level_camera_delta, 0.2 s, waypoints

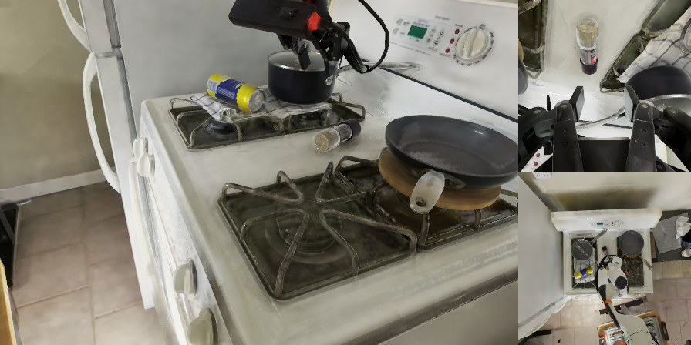R 111 171 645, 33 86 38, -75 0 66, 51. Camera 338, 1 53 85, 100 -3 0

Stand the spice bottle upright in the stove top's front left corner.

R525538506501497500525
